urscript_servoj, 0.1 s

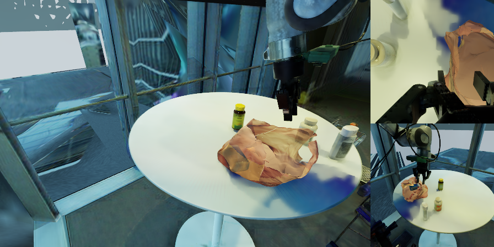R joints -13 16 21 -110 -9 106 -2, 528 43 160, -27 -8 -96, -25 97 -1, 44. Camera 281 567 404, 75 -45 -48, -53 -85 -2
servoj([-0.2297, 0.2741, 0.3609, -1.9209, -0.1625, 1.8576, -0.0347])
rq_move(127)

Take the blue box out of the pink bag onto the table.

servoj([-0.2337, 0.2871, 0.3573, -1.9807, -0.1732, 1.9269, -0.0262])
rq_move(126)
